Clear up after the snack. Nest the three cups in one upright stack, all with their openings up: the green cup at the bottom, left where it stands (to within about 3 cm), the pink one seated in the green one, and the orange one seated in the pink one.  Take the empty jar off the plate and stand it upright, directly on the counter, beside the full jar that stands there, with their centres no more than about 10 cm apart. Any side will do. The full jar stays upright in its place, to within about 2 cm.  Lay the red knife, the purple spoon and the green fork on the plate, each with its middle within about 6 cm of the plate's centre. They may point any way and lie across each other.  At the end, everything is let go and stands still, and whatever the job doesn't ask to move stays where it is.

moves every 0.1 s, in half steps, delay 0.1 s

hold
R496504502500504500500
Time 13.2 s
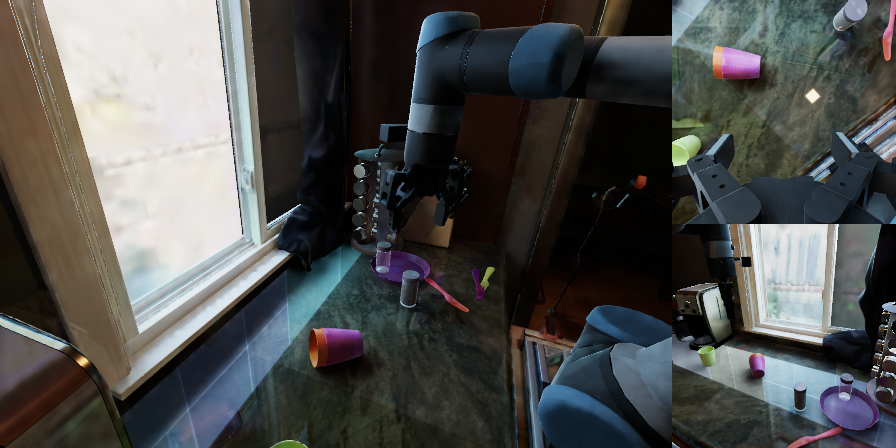C525 R537562374497600500592502539085

R492508506500510498500
R485514509498516496500
R481520511498522496500
R477524513498526496500
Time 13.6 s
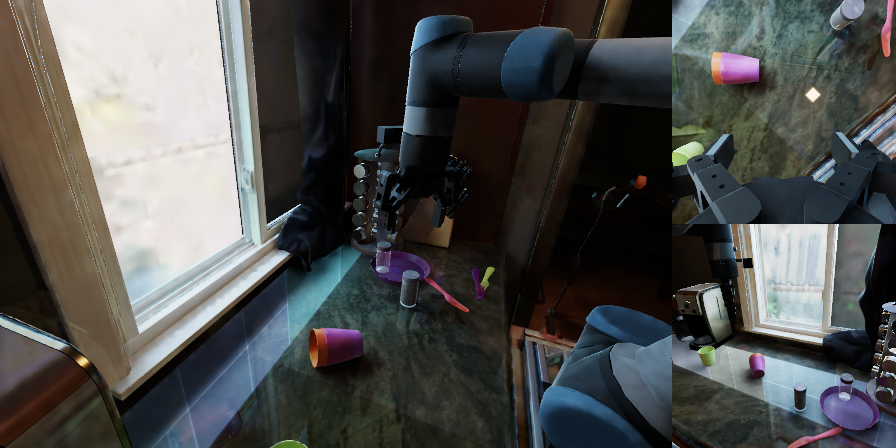C525 R535564375498600500594501533085

R473528514500530494500
R471534514500534492500
R467536514500538492500
R463540514500542494500
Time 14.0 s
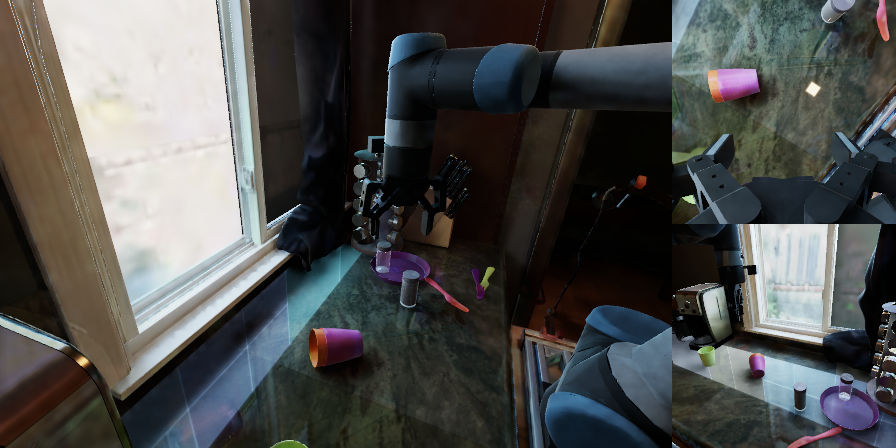C525 R530569377502600500599498513085

R461546516500544492500
R459550514502546492500
R457554512505546490500
R455556509504548492500
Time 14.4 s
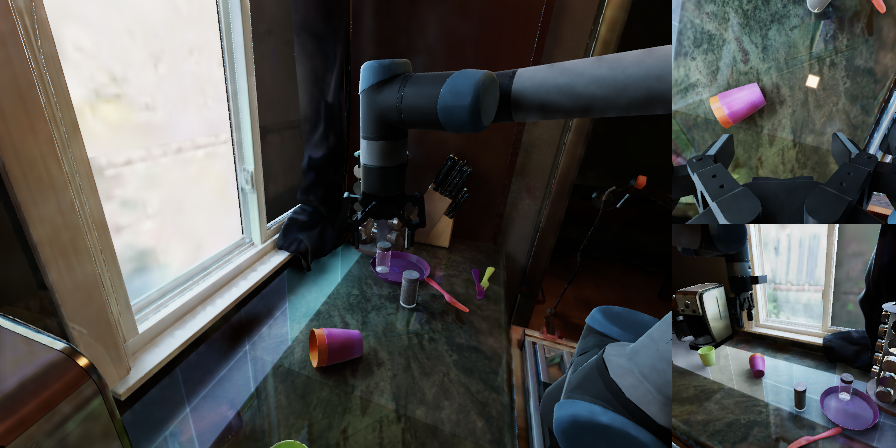C525 R522577380506600500599494485085

R455560509506548492500
R456562505506550492500
R456566503509550490500
R458568500509550490500
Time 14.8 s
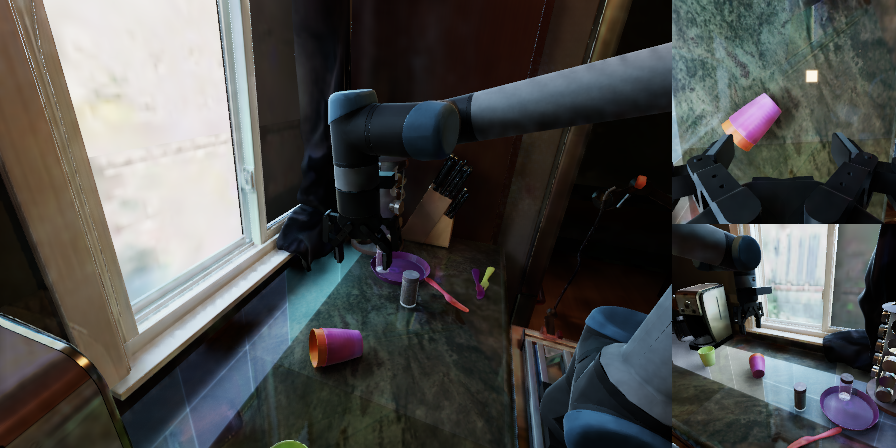C525 R514587382511599502589491455085

R460568498510548493500
R462568496510548493500
R462568494510546493500
R466566492510544493500
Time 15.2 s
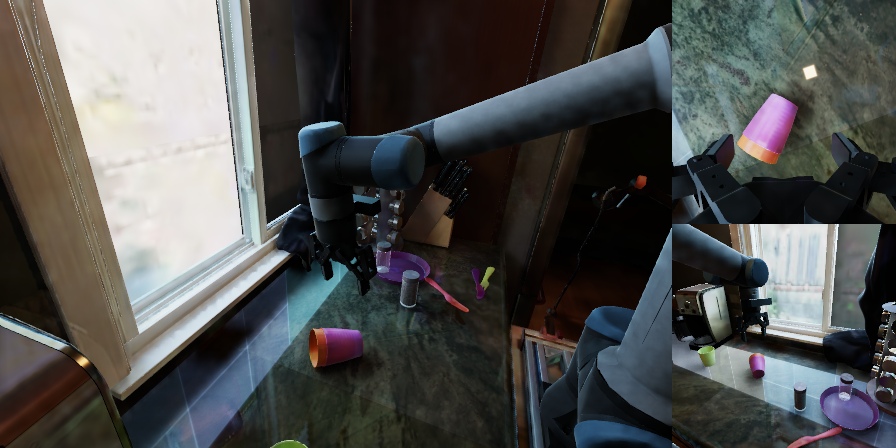C525 R506599382517598504570491430085

R469564490510542495500
R473560490510538495500
R477558489510536497500
R481552489510532497500
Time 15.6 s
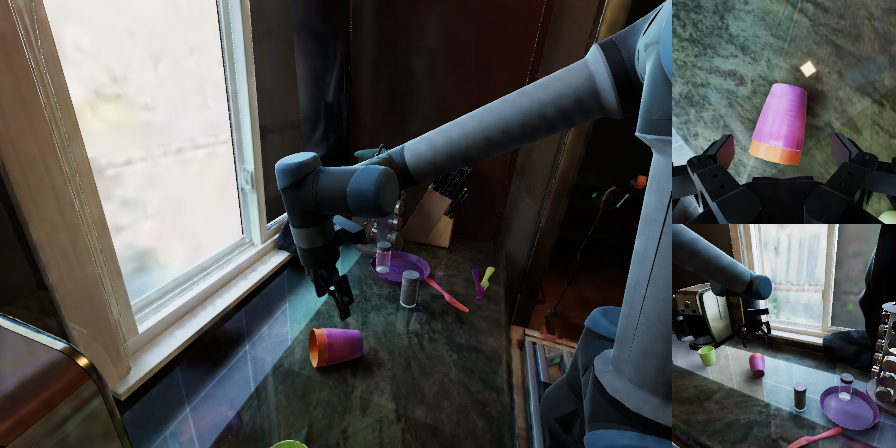C525 R501610380521598505549494413085

R483548489510528497500
R486542491508522496500
R490534491506518496500
R494526494504514498500
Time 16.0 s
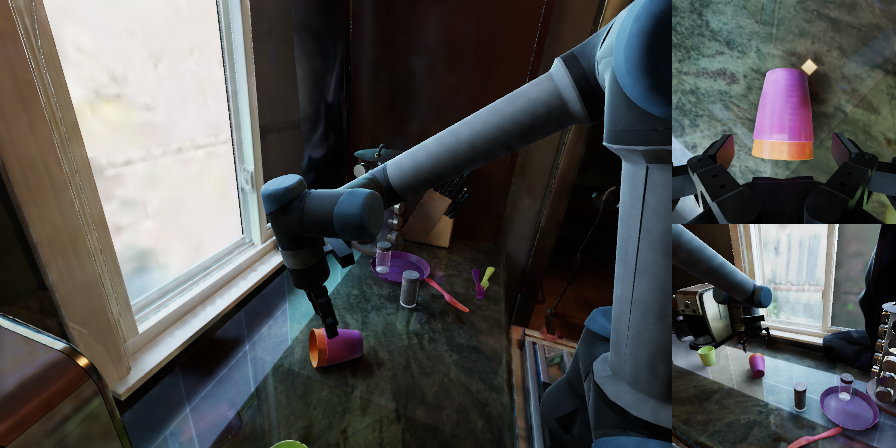C525 R497618379524597507534499406085

R496518494502508498500
R500510498
R502506498
R504504498
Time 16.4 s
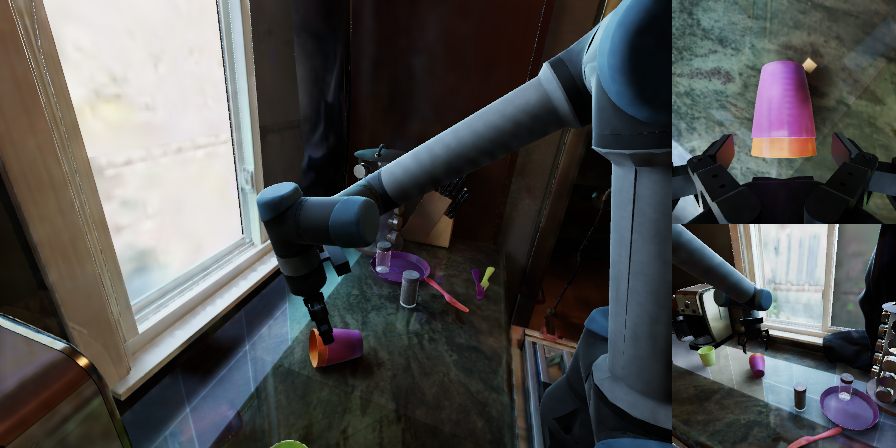C525 R496620378524597508529500404085

R504504498
R504504498
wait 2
R500514498
R500526498
R500530498500502500500
R500530498
R500532498
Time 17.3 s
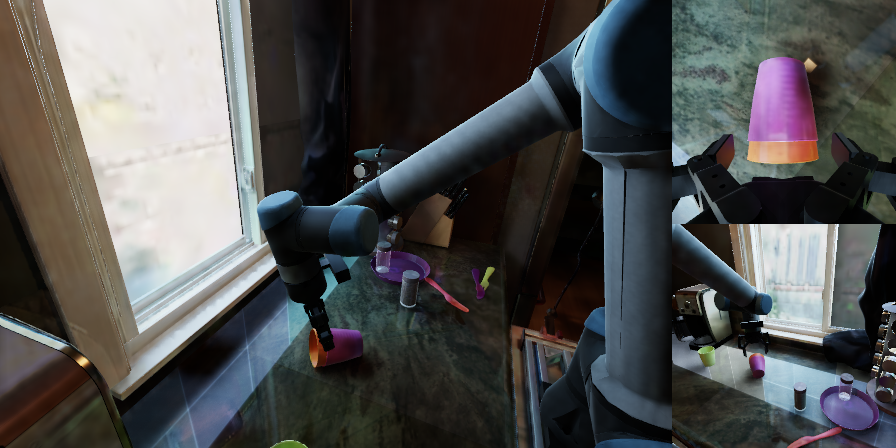C525 R496624378525597508529500404085

R500532498
R500530498
R500526498
R502526498
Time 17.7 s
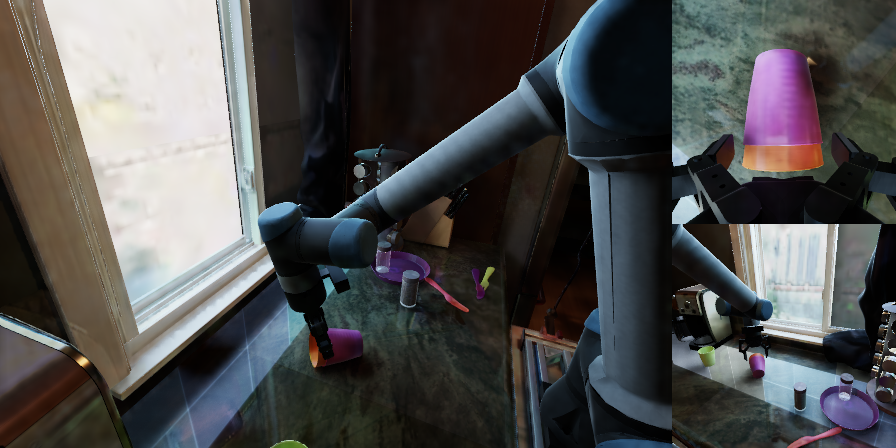C525 R496630378525597508528500404085

R502522498
R500520500
R500518500
R500512500
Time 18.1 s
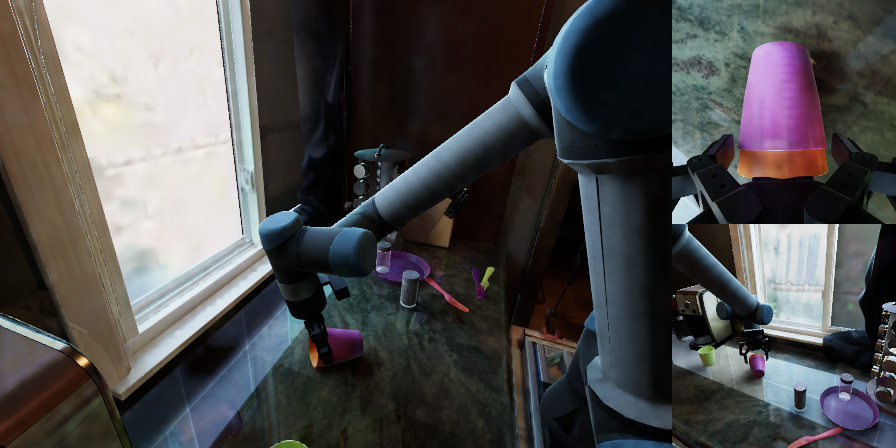C525 R496633378525597508528500404085

R502508498
R502504498
R500504500
hold
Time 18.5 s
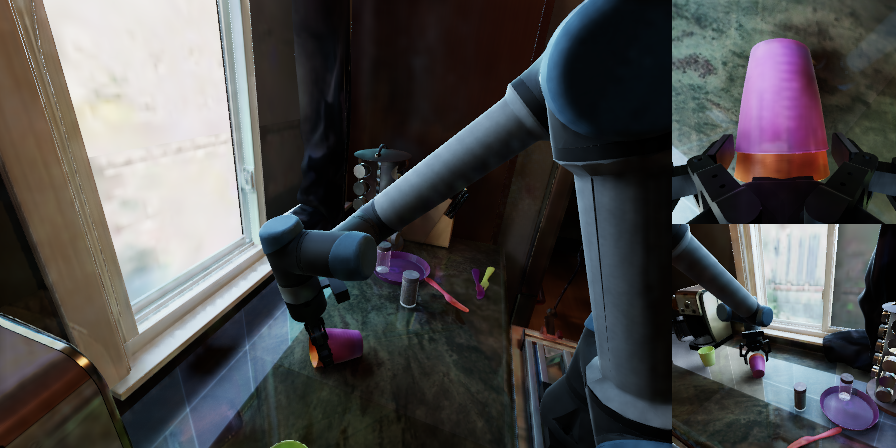C525 R497635378525597508528500404085

R500502500500500500460
R500500500500500500460
R500500500500500500460
R500498500500500500460
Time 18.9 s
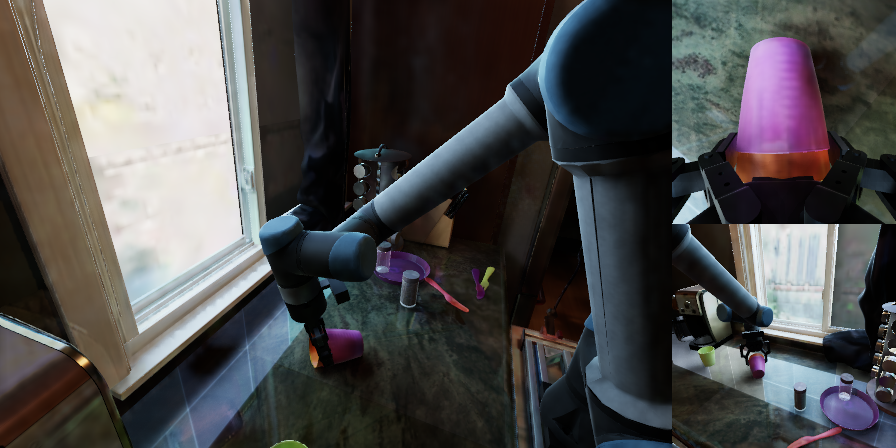C525 R497635378525597508528500404074

R500492500500500500460
R500484500500500500460
R500468500
R498456500
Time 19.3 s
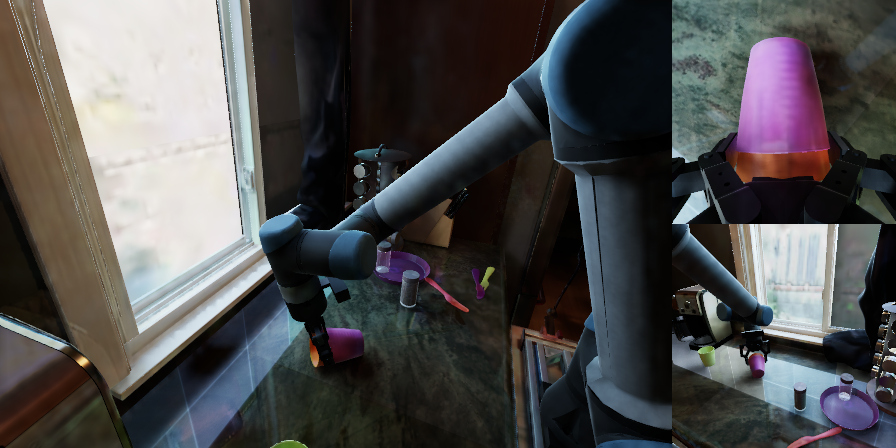C525 R497634377525596507528500404074

R496464502
R496480502
R496492502
R498494502
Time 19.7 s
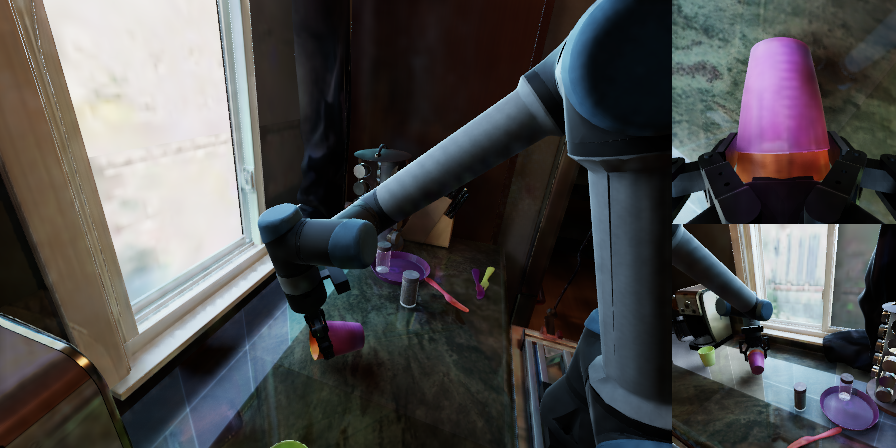C525 R497629377525596507528500404074

R498494502
R498496502
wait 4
R497480482
R494462464
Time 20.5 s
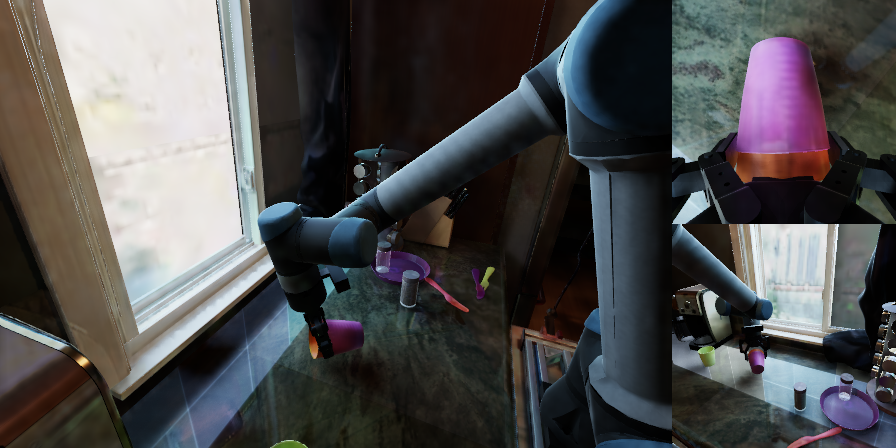C525 R496629377525597508528500404074

R491450445491496510490
R490454439485492521490
R490458437478488531490
R490462439478486533490
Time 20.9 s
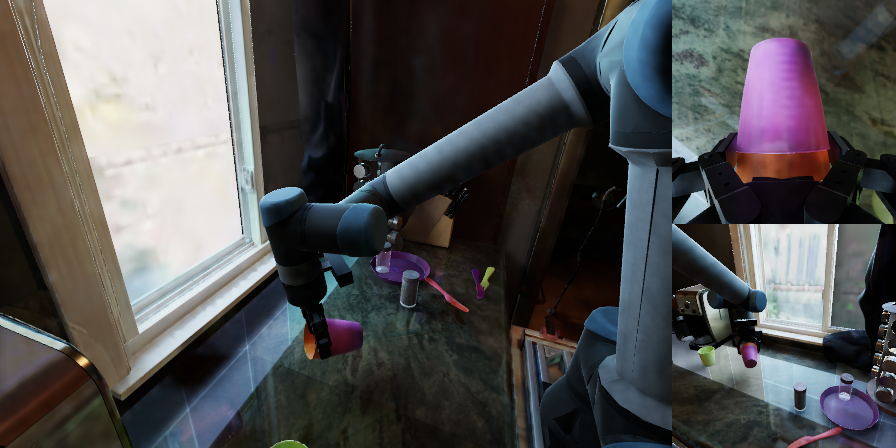C525 R495620368517599502532497405074

R491464443476484533490
R491464441476484533490
R491466441476484533490
R491466441476486533490
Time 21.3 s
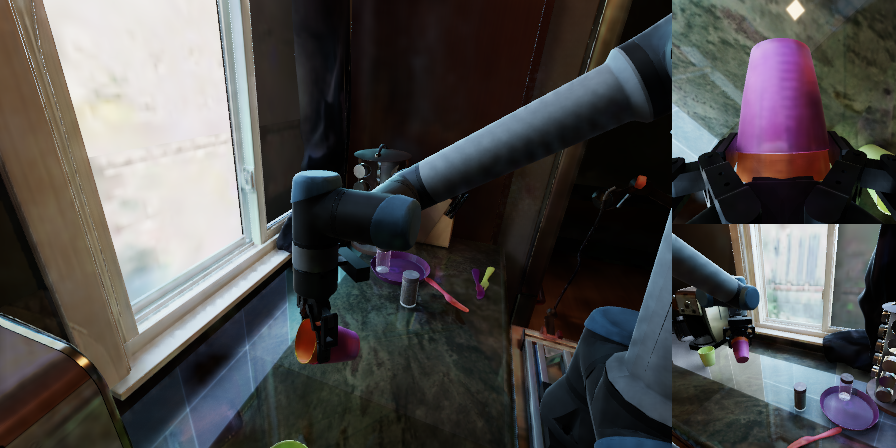C525 R493613358496599488542491410074

R491468441476486533490
R491466441476486533490
R492468439476484533490
R491466441476484533490
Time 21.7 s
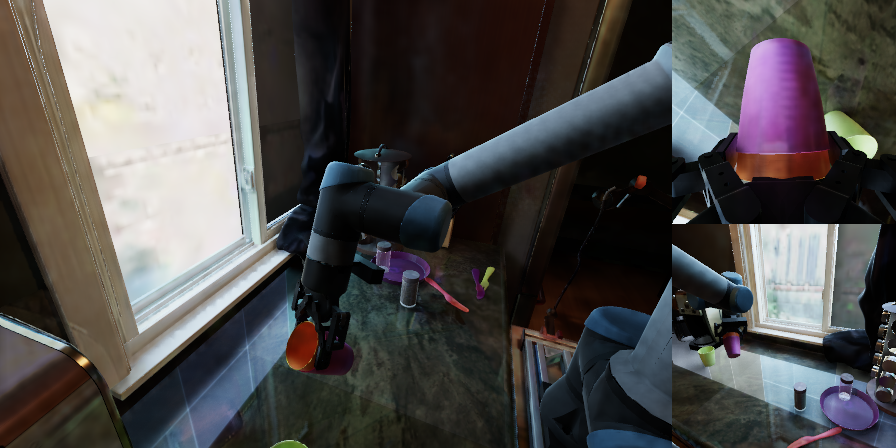C525 R491606347478594473552488416074

R491468441476486533490
R491466441478486533490
R492466439476486533490
R492466439476484535490
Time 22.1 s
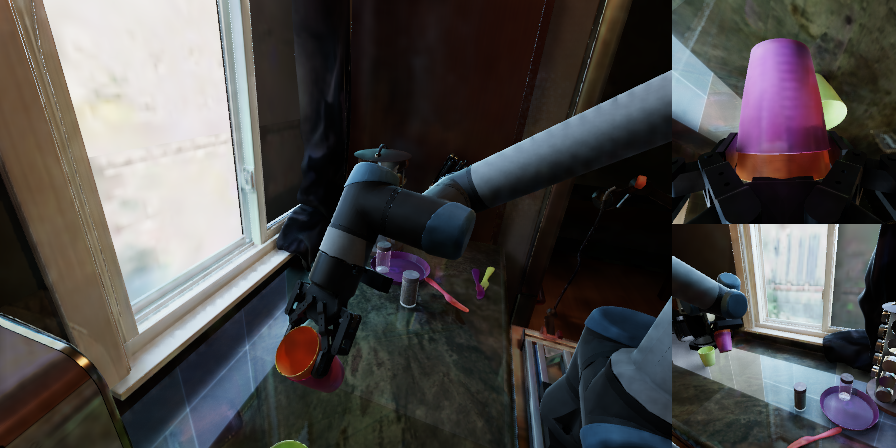C525 R489600336462582457563488423074

R496480462485490521490
R501494484493496510490
hold
hold
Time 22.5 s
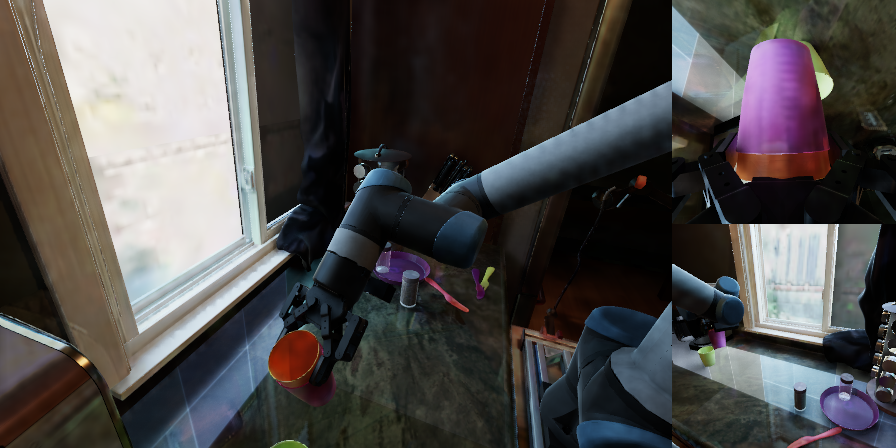C525 R488596330455573448568490427074

hold
hold
R495506490498498504490
R484514467489492515490
R474522438478486531490
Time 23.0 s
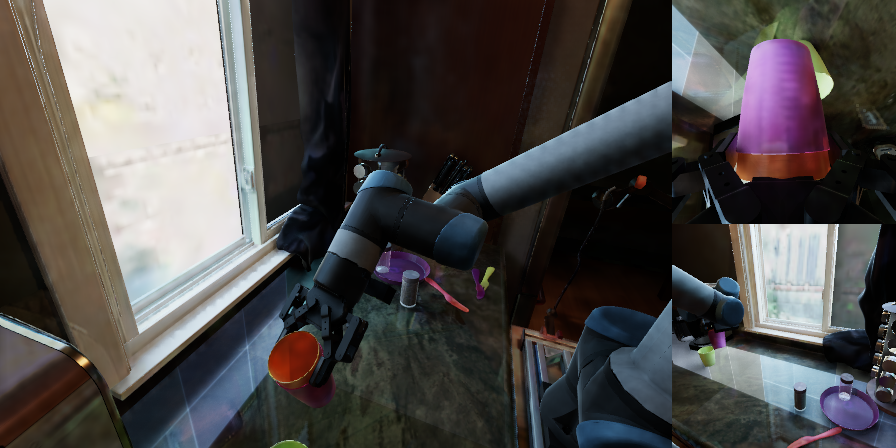C525 R487596329454571447569490428074

R477522417470480540490
R489514409467480544490
R503504418472482538490
R509502442478488527490
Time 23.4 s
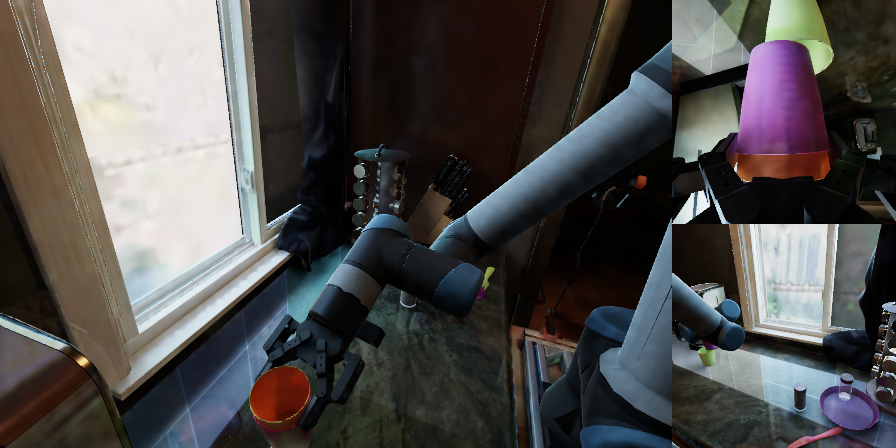C525 R484599315446548431578497438074

R508502472489494511490
R504504492
hold
hold
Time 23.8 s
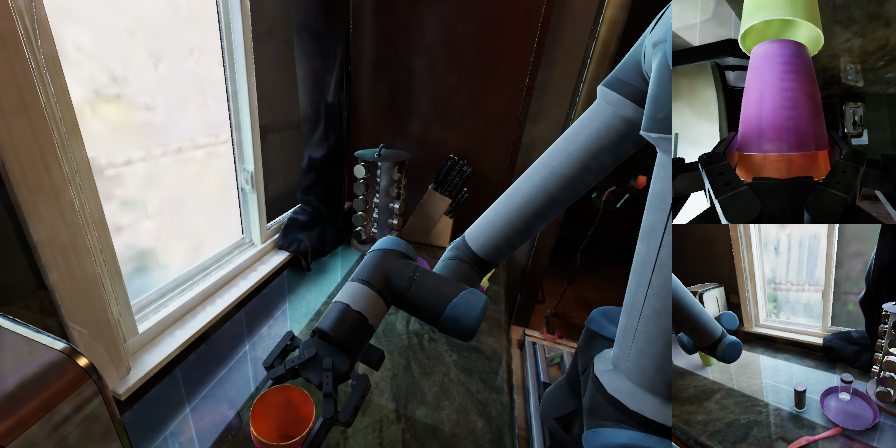C525 R485599310445538426581500441074

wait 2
R500514498
R500526500
R500534500
R500528500
R500528500
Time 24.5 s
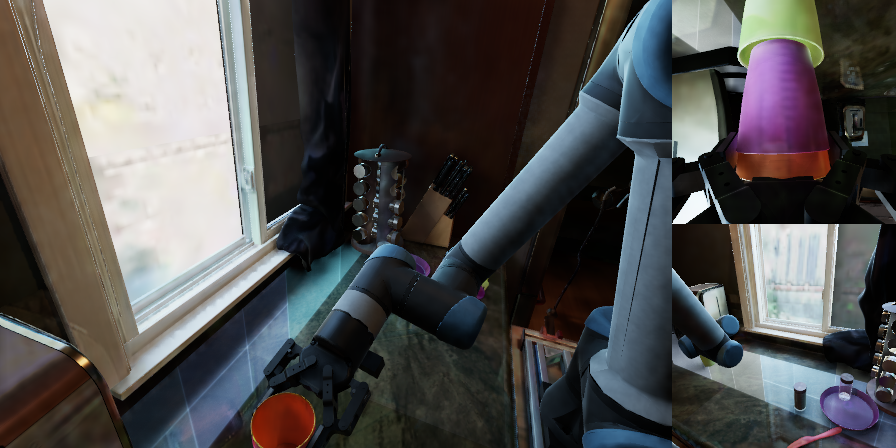C525 R485603310445538426581500441074

R500530500
R500536500
R500530500
R500528498
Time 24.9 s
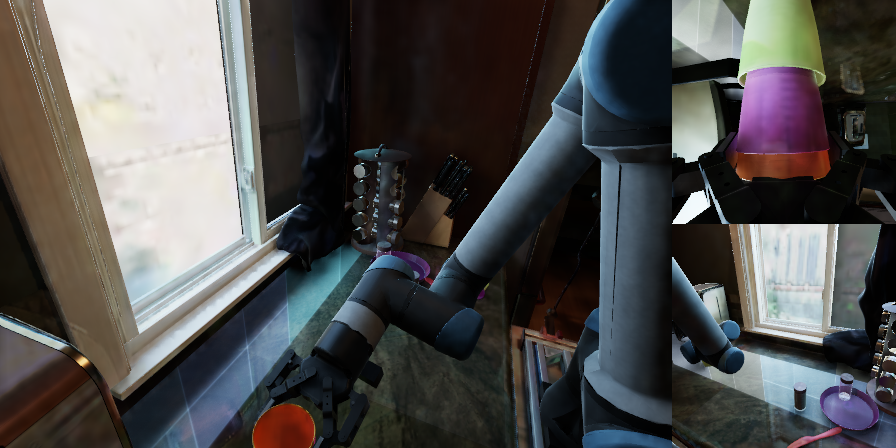C525 R485608310445538426581500441074

R500528498
R500534500
R500530500
R500524500
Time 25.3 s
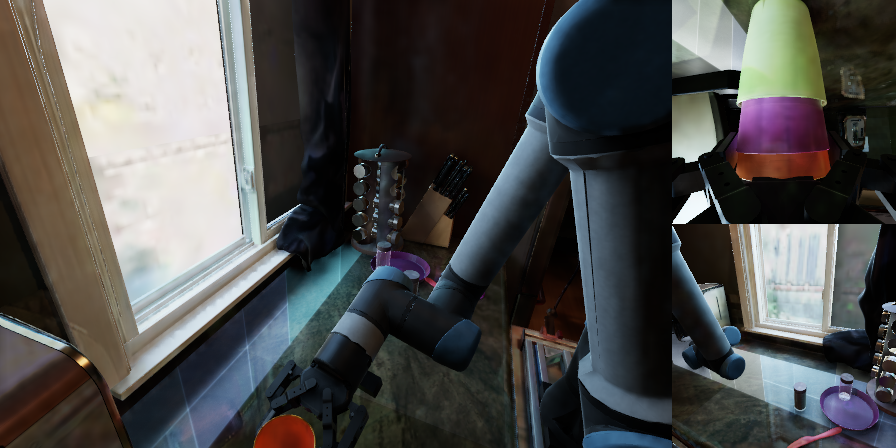C525 R485613310445538426581500441074

R500518500
R502514500
R502510500
R500504500500500500514
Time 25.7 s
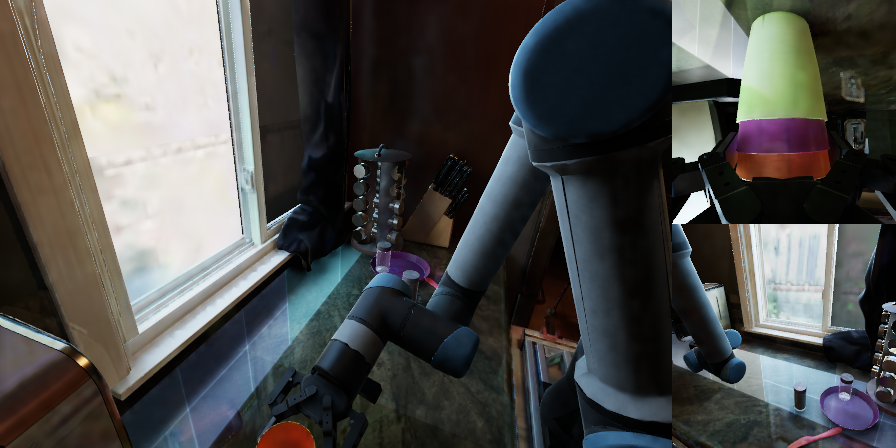C525 R485616310446538426581499441074

R500502500500500500511
R500500500500500500511
R500500500500500500507
R520472531504498498500
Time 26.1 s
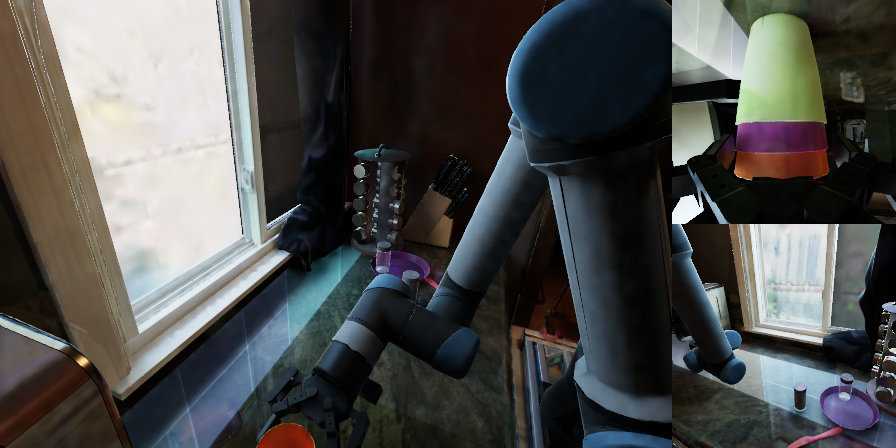C525 R485617310446538425581499441085

R543446561506498498500
R555422587512498497500
R551422593514498495500
R540424597516496493500
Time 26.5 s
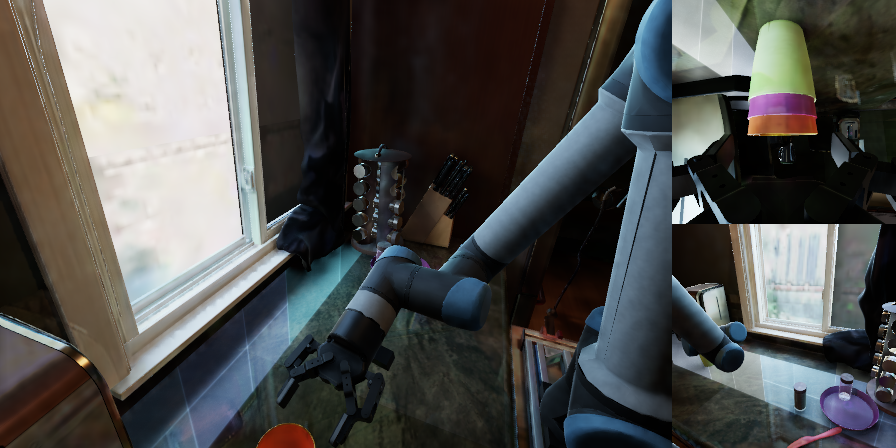C525 R492608320447543427581500442085

R534426600516496495500
R520454565512498499500
R506478528506500500500
hold
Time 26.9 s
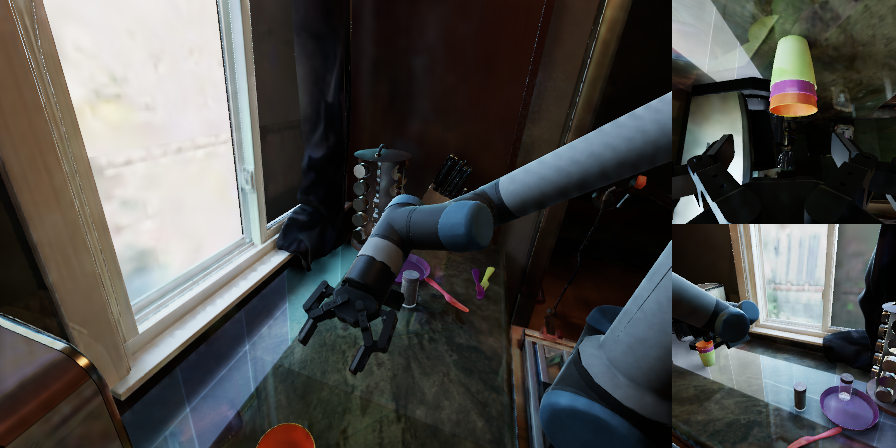C525 R498597335450550430582502443085

hold
hold
hold
R500502508504500500500
R500512526510498499500
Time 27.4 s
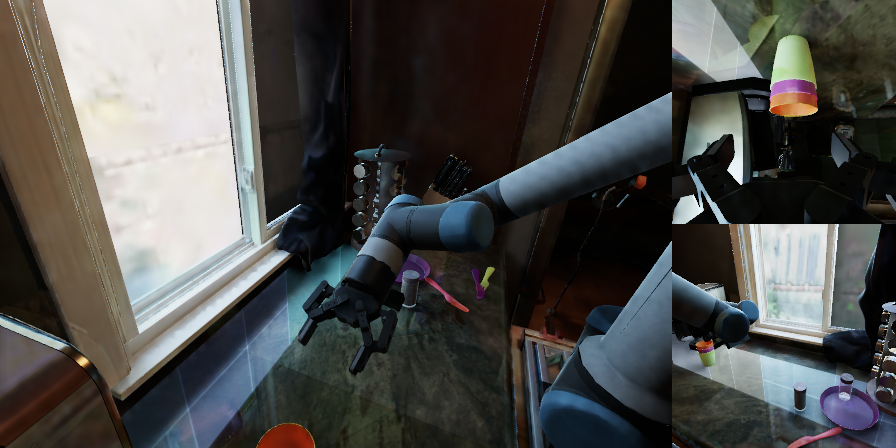C525 R498597335450551430582502443085

R501526554522494497500
R503540586534492496500
R505552618544490495500
R511560649552490493500
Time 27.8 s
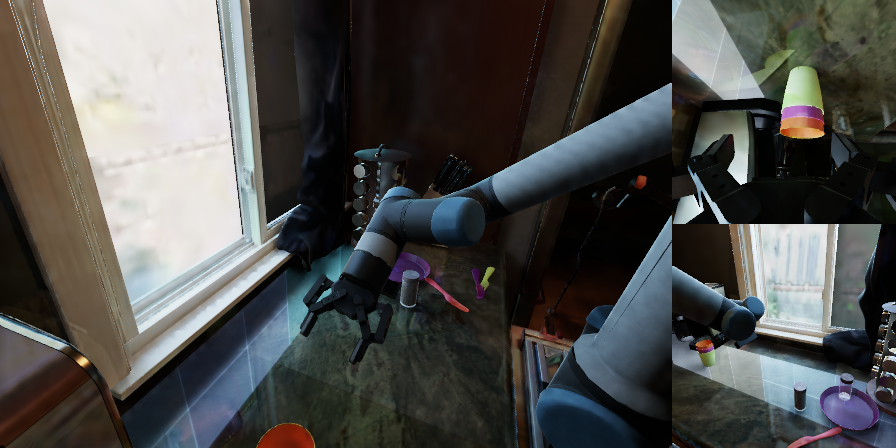C525 R498602346453562437584509447085

R520564675557488489500
R530562700563488486500
R541558721565490480500
R554548734566492476500
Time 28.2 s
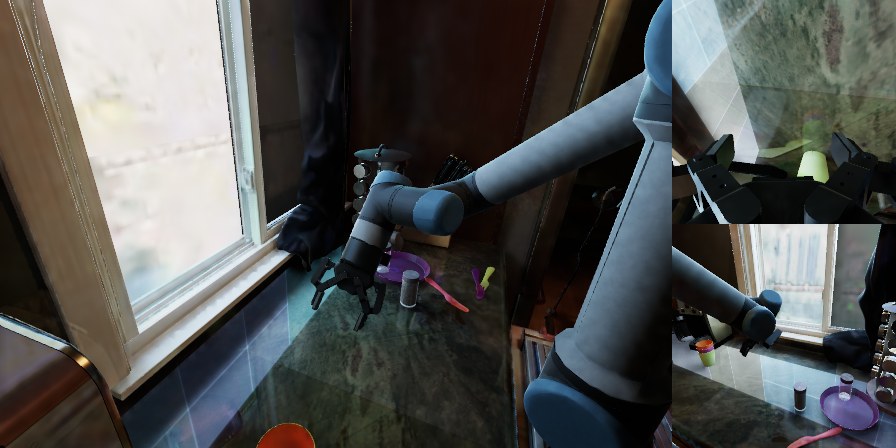C525 R502613378463584461589521459085

R568538738564494472500
R580524737562494468500
R589512728558496465500
R594500712550498465500
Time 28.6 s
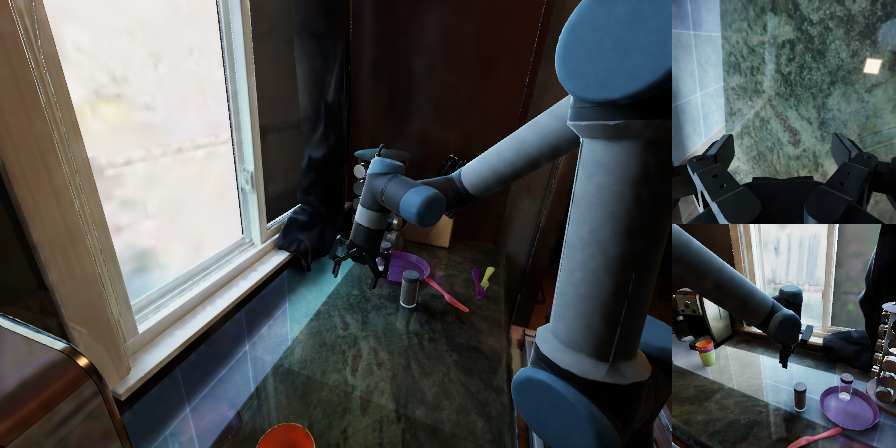C525 R515619421481598498594518471085

R595492688544502467500
R591486662538504468500
R579486629532504474500
R561488594521504479500
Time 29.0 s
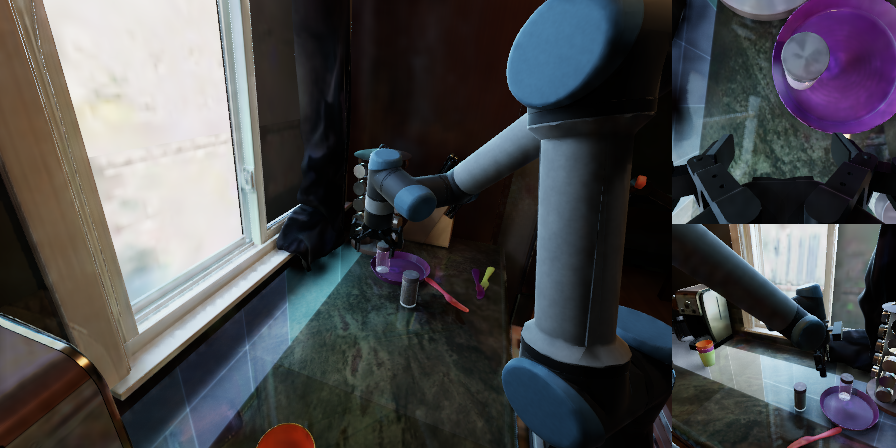C525 R531618455501597526596505474085

R539492554513502487500
R519496525504502494500
R506500506
R502504502
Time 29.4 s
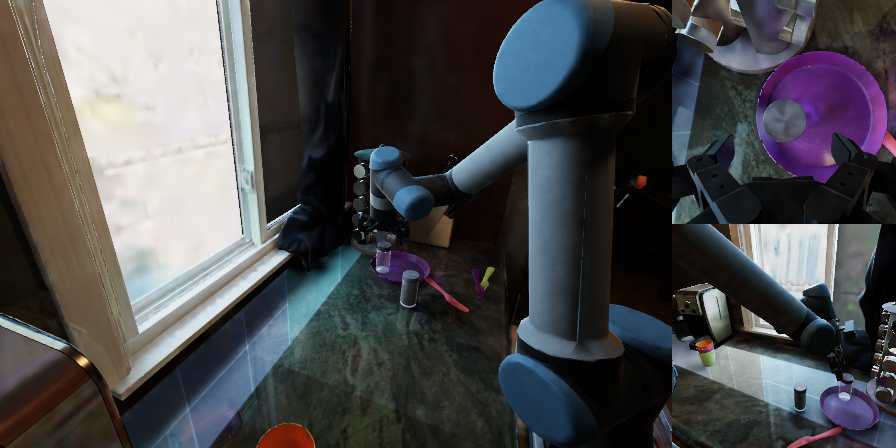C525 R538616464509594533596500473085

R502504500
R502504500
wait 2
R502512504
R504524508
R505528510
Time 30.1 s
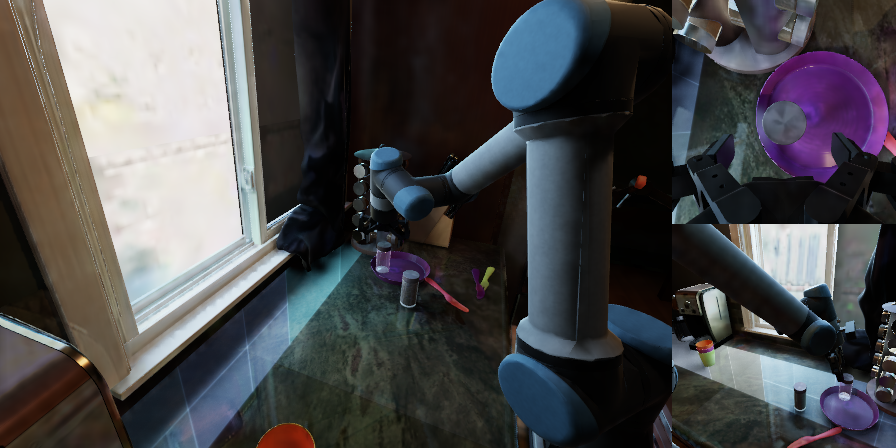C525 R538617465509594533596500473085

R505528510
R505530510
R504530508
R504530508500500500481
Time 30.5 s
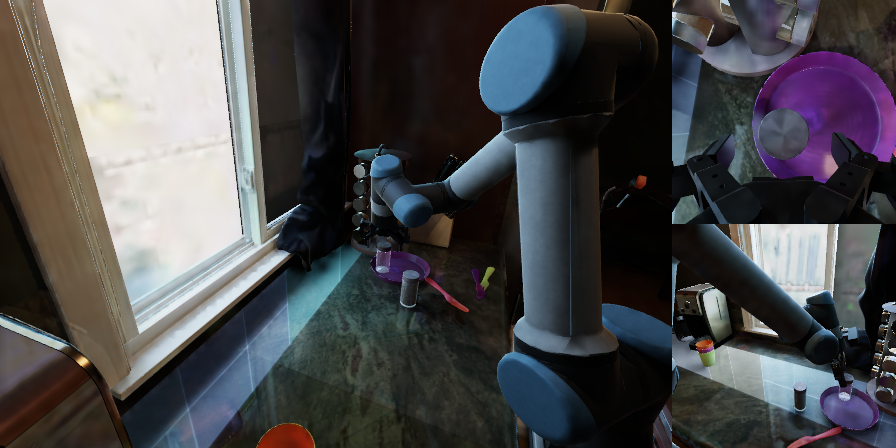C525 R539622467509594533596500473085

R504530508500500500481
R504530508500500500482
R502524506
R502520504
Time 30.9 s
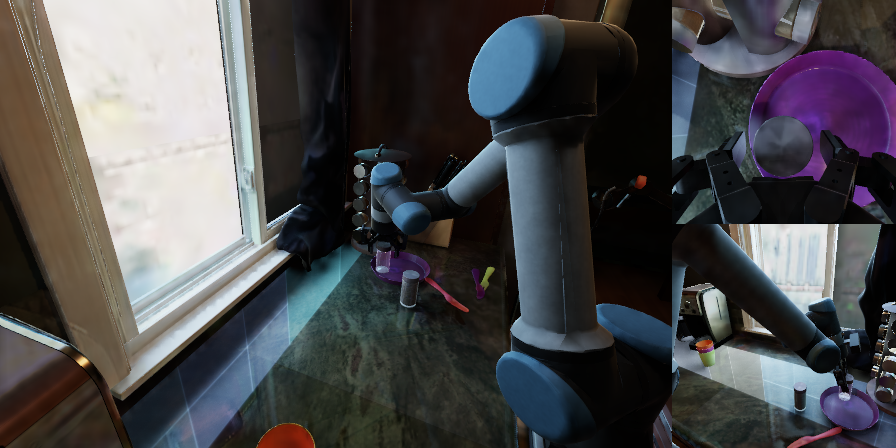C525 R540627469509594533596500472066

R502514502
R502508500
hold
hold
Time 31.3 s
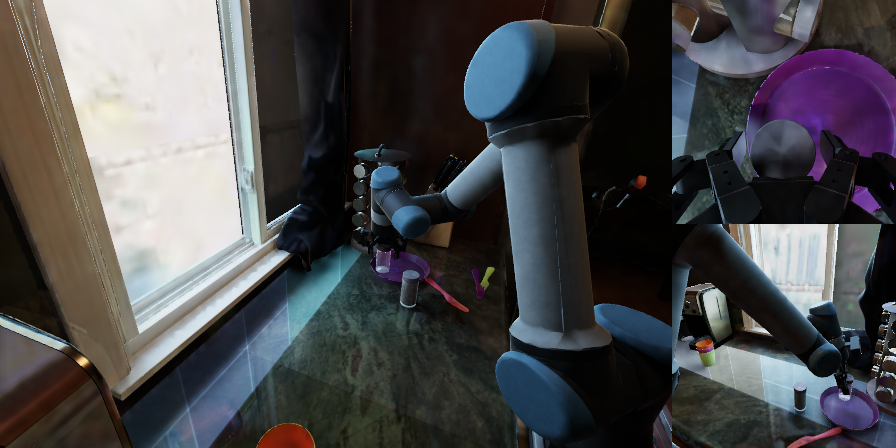C525 R540629469509594533596500472066

R500502500500498500460
R500502500500498500460
R500500500500500500460
R500500498498500500460
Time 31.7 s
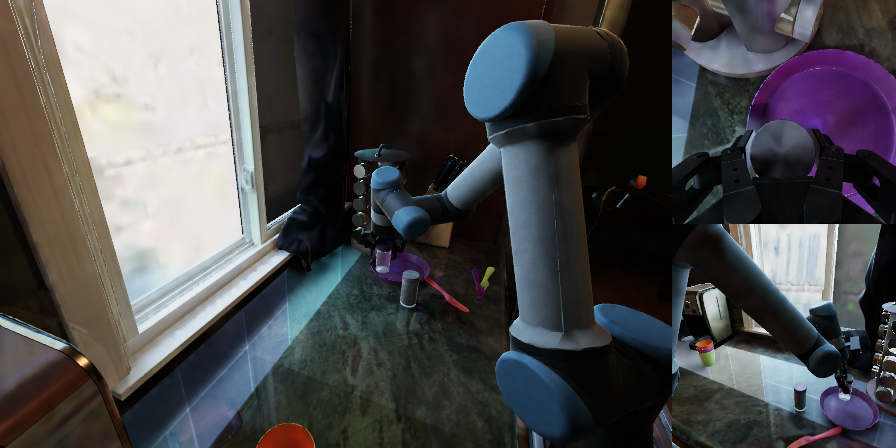C525 R540629469509594533596500473044

R500500498498500500461
R498500498500500500461
R499482488500500500461
R497466476
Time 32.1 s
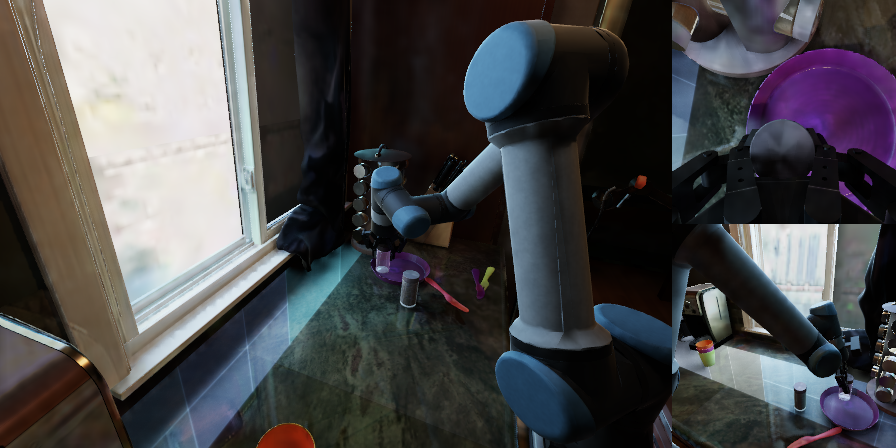C525 R540629469509594533596500473040

R497442448
R494432426
R495426410
R495428408
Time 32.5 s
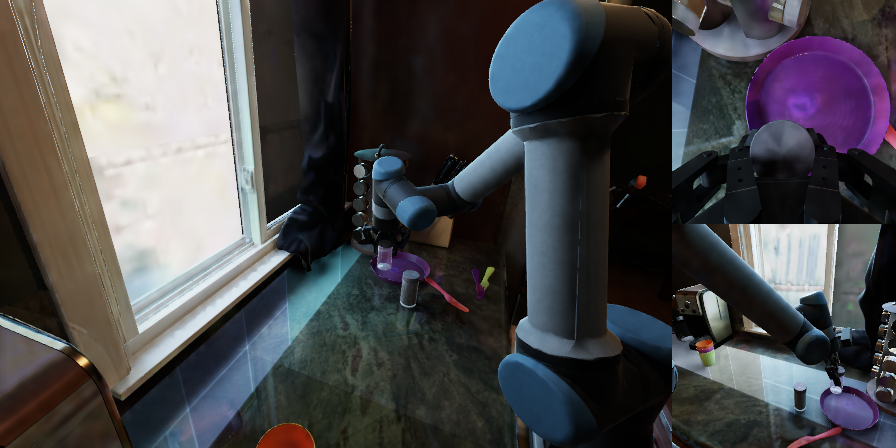C525 R539620459509594532596500473040

R495432406
R496432404
R496450428
R499466452
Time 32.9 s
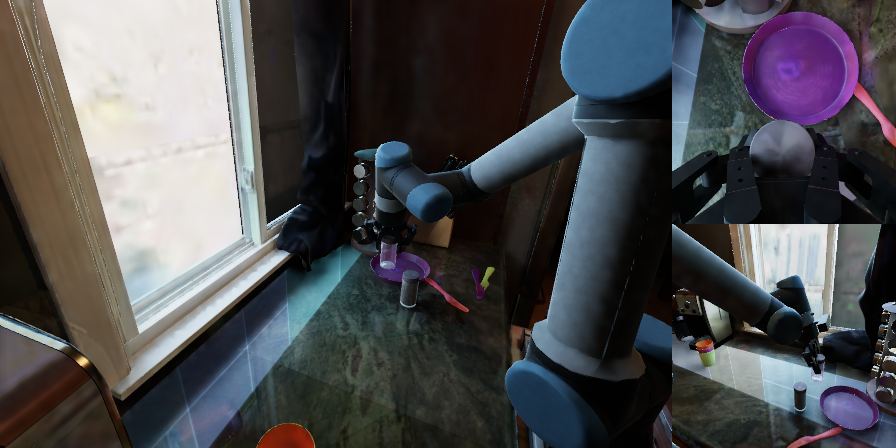C525 R539608442509594532596500473040

R498480472
R500478472
R498478472
R500480472
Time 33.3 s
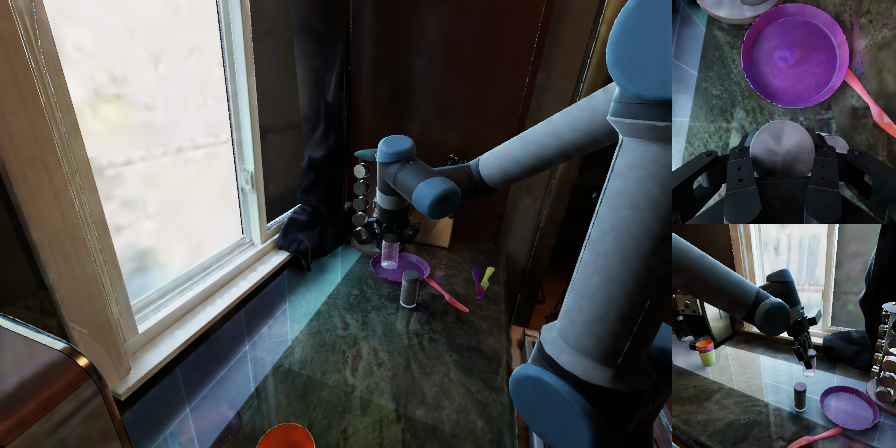C525 R538605436509594532596500473040

R498482474
R499484480
R499486482
R501486482
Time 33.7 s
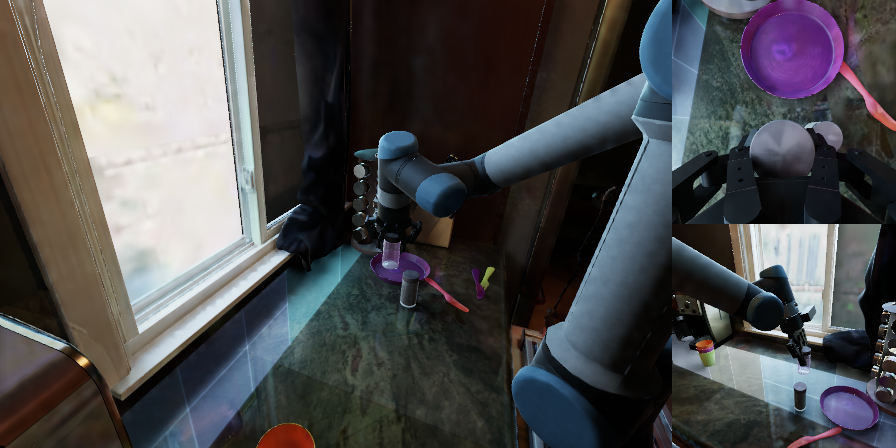C525 R538602432509594532596500473040

R499486482
R499486484
R499488486
R501488486
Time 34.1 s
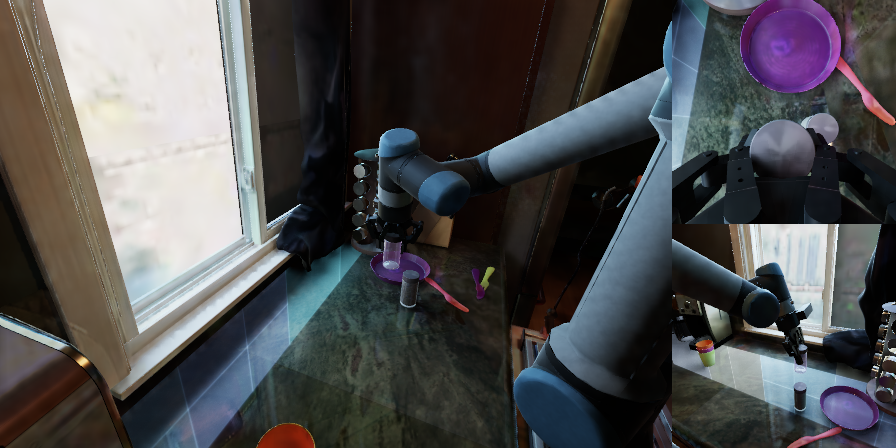C525 R538601429509594532596500473040

R501488486
R499490488
R499490490
R499490490
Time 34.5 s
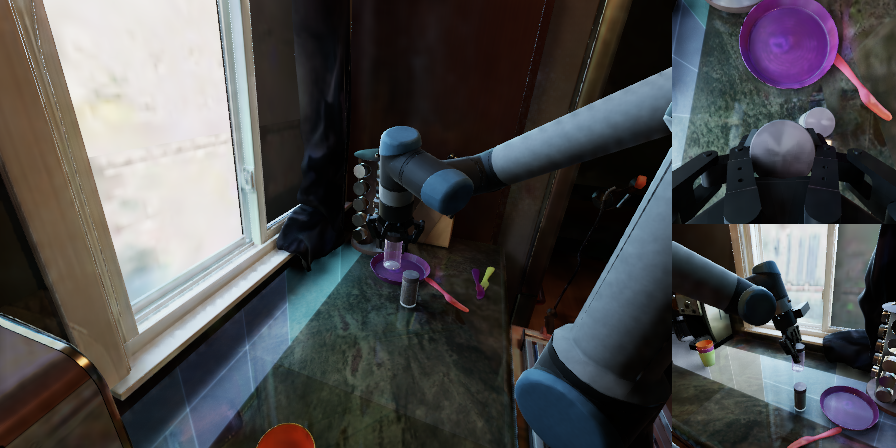C525 R538600427509594532596500473040

R501490490
R500492492
R500492494
R500492494
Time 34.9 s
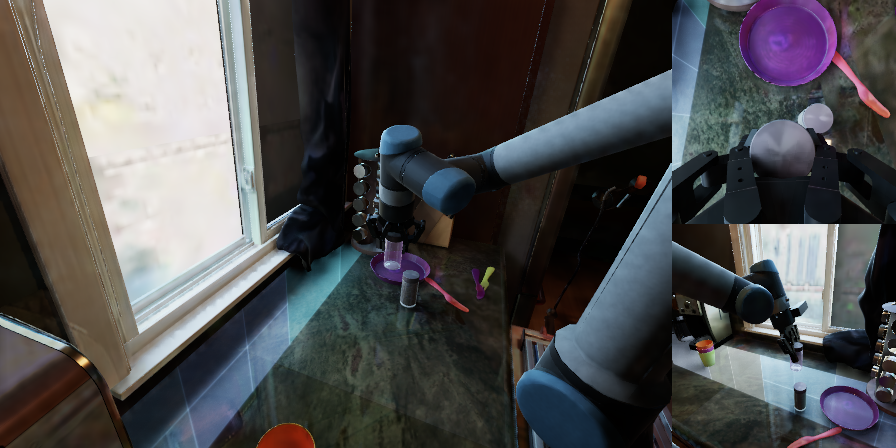C525 R538599425509594532596500473040

R500492494
R500492494
R498492494
R498494494
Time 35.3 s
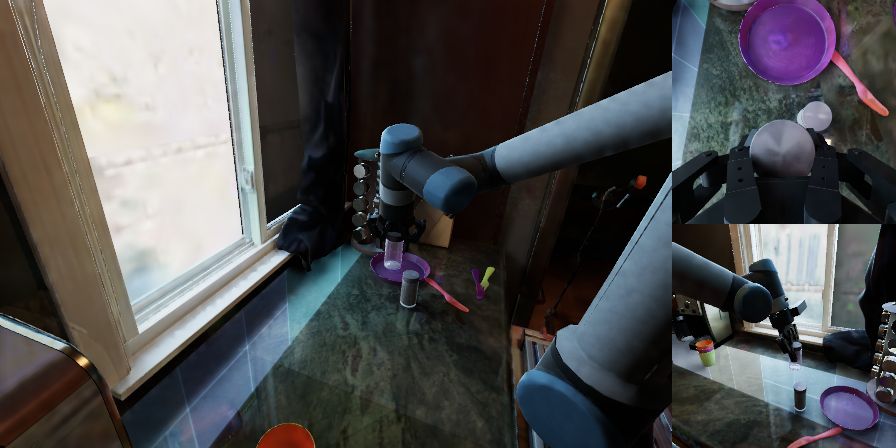C525 R538598425509594532596500473040

R498494494
R500492494
R500492494
R500492494
